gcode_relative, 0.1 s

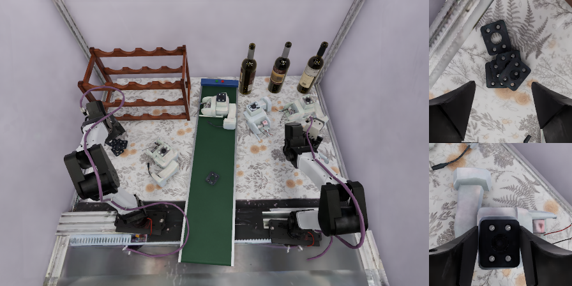R 325 -362 113, 58 -64 -50, -64 -74 20, 51. L 322 490 91, 39 40 -83, 71 -71 -1, 74. Camera -166 -5 987, 48 4 -88, 7 -100 0

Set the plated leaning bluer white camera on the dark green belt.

T1 G91 G1 X-0.1 Y-0.7 Z16.9 A-0.2 B-0.5 C-0.4 S8.9
